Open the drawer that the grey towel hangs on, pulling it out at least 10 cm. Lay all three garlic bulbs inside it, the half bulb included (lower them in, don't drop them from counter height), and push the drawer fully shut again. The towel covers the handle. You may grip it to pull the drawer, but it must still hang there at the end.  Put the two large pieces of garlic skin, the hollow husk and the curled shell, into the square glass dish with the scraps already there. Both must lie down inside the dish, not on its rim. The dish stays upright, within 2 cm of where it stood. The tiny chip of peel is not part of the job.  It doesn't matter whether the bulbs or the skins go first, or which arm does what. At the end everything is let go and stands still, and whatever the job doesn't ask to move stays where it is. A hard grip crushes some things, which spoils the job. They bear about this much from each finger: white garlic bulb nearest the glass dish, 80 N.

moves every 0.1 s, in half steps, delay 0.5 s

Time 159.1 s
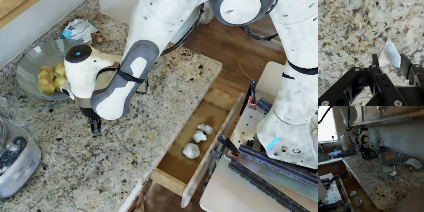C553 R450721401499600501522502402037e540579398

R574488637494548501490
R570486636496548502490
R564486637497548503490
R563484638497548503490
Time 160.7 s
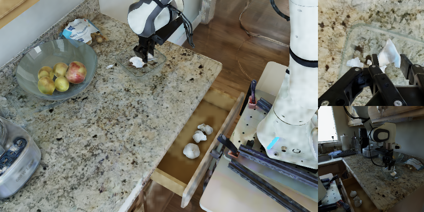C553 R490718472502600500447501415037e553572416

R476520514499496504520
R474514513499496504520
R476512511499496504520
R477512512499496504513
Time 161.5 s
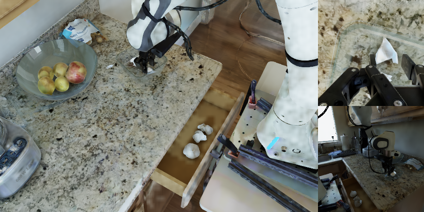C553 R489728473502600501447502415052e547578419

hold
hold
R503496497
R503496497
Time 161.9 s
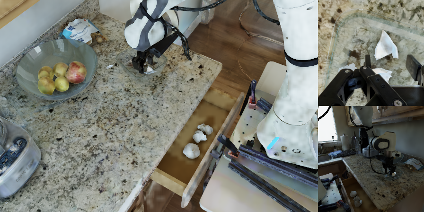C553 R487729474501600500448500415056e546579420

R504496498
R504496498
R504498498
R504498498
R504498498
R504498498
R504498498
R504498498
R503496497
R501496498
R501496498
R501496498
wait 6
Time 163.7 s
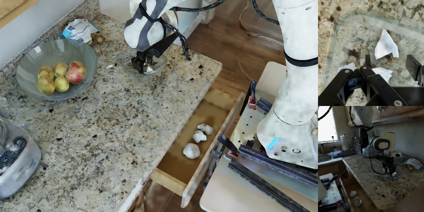C553 R487730474501600500448500415056e545580421

R500476500
R500450500
R501408496
R504376485501500498500
R512382438510496498500
R520400393517494498500
R528440348524494499491
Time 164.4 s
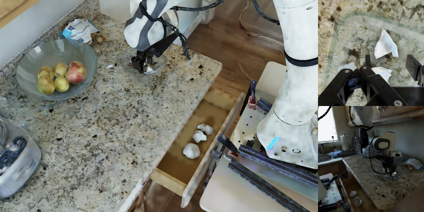C553 R486728474500600501448500415056e547578419

R529470328530492501491
R528488338530494504490
R527496352527496504500
R522494371525498504495
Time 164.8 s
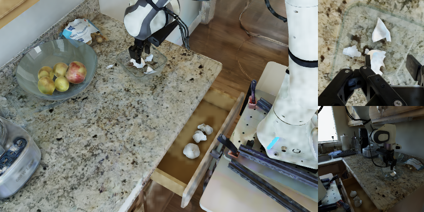C553 R485712471498600505450503414056e555570413

R516492385525498504500
R513490379529498505494
R512490371532498505500
R513488359536500503492
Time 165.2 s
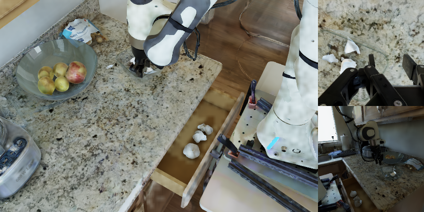C553 R488709445497598520454517413044e563563402

R513486351539500503495
R508484347542502503491
R505482344546502504495
R496484345547502505492
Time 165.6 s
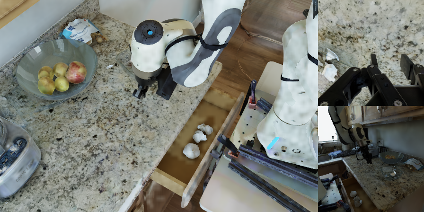C553 R490709424494595532457526414037e568561396

R490488343547502505500
R495512344551506507491
R500534344555508511494
R514570352563510517489
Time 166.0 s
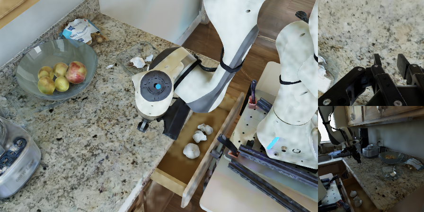C553 R495709397494588547458540419027e570560387

R523598360571512524493
R535628377574516529489
R541646389573520533494
R546654411565520532493e449750315
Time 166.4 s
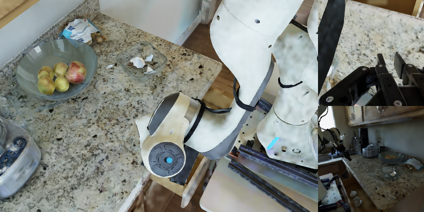C553 R498706373491576564457555429017e567565373

R546654427554518528500
R550648448536514522500
R554638462526512516500
R560628474517510511500
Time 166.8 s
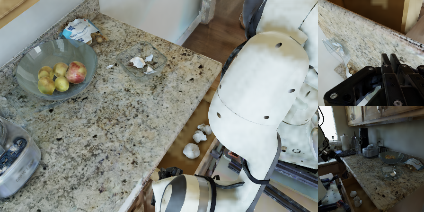C553 R507718354488551585447569451003e558583349

R565620480512508510500
R562606506509506508499
R559596529509504508499
R547578553508502506499
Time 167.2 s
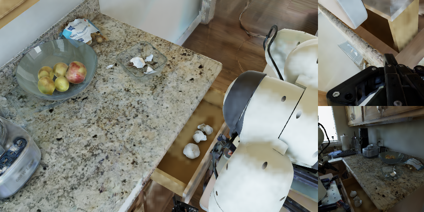C553 R518740346488532594438572468001e555610330

R538568564503502505499
R528554561
R520540555
R507526536
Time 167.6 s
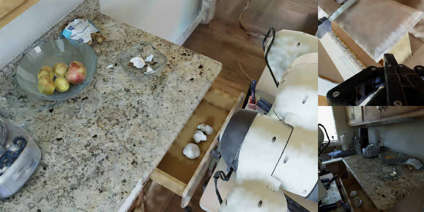C553 R528756346490528596436572472001e556625324

R499518520
R471512523
R445512533
R420512548
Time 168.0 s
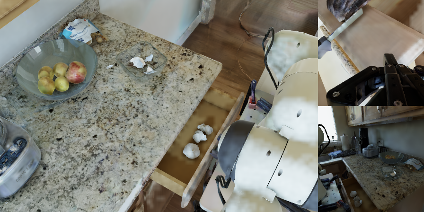C553 R534764355491526596436572474001e556631324

R404512559
R390510566
R378508571
R374508573e463516527
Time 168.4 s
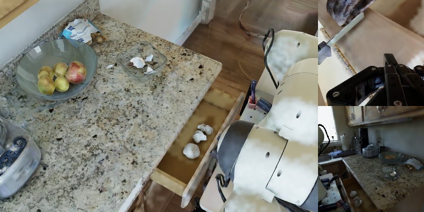C553 R533764358491526596435571475001e555631324

R375508572e464520525
R384506563503494500500
R392508557504494501499
R410510545504494501499
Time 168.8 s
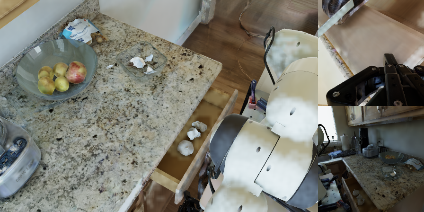C553 R522765364493527596434570475001e551631327

R423514538503492500499
R431516532503492500499
R435516530503492500499
R446516523504492501499
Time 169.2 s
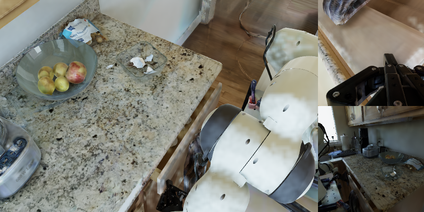C553 R508764374493528596433570475001e546631330

R456516516504492501499
R464516512504494501499
R464516512504492501500
R464516512504492501500
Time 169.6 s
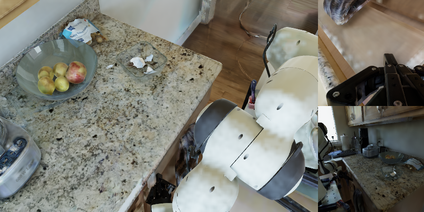C553 R500764378493528596433570475001e544632332

R464516512504492501500
R464516512504492501500
R464516512504492501500
R478510490504492501500
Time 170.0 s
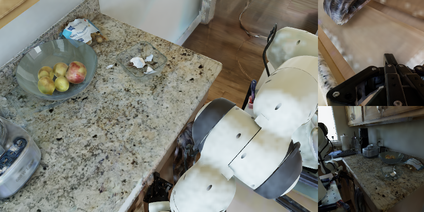C553 R499764379493528596433570475001e543632333

R491506467504492501500
R507498434503492500500
R529490407506494499499
R539464395503494497499
R541442392498494496499
R527400403488490493499
R514364416479488488499
R506332435468488482514
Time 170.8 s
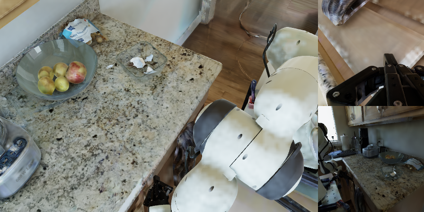C553 R500765372491529595434570472001e545631332

R500318449461486479506
R494318479451484478534
R492326507444484478526
R490350538445484479540
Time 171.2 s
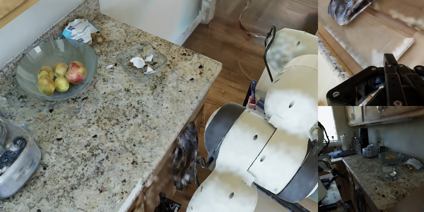C553 R505756355487535593437570465001e550621330

R490372556448486481540
R495404557457488486540
R498428547465490490540
R503458528478492495540
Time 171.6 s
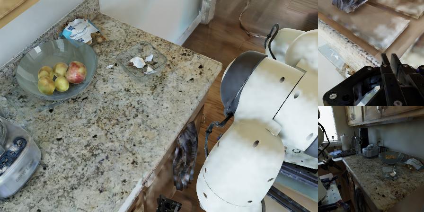C553 R503732346486555582447566447019e555594341

R504480514490494497532
R503494503496494499523
R498502499500496500514
R494502498500496500505
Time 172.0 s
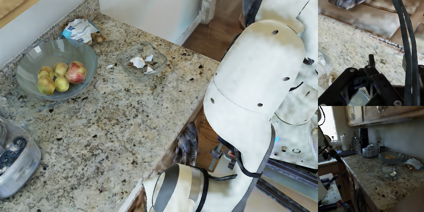C553 R500715353489575566454555430055e561572360

R491500498
R491500498
R492500501
R492500501
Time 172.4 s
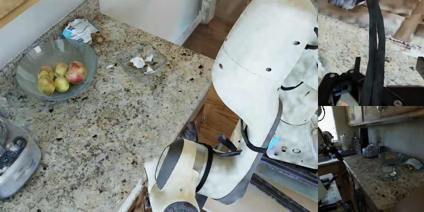C553 R502712355489578562456552427088e564567366

R492500501
R494500501
hold
hold
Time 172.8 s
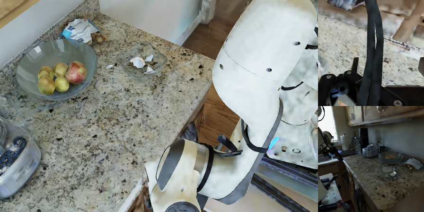C553 R502712354489578561456552426087e564567366

hold
hold
hold
hold
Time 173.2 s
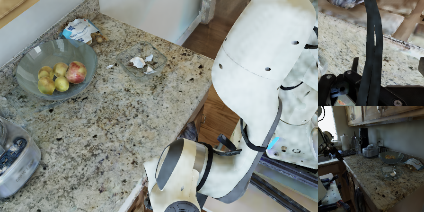C553 R501712355488578561457552426087e564567367

hold
hold
hold
hold
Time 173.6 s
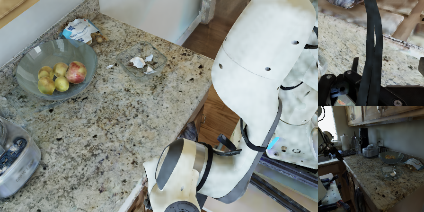C553 R501712355488578561457551426087e564567367

hold
hold
hold
hold
